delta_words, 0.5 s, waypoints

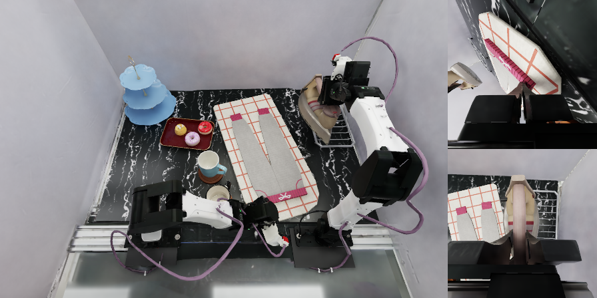R 372 622 595, -3 63 78, 100 -1 4, 26. L 144 807 244, 61 71 34, -62 70 -35, 0. Camera 850, -2 86 51, 100 3 0

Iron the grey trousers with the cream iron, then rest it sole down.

R right 98 up 2 away 66 tipaway 1 cw 2 tipleft 1 close 26 L left 2 down 2 near 1 tipnear 1 tipleft 1
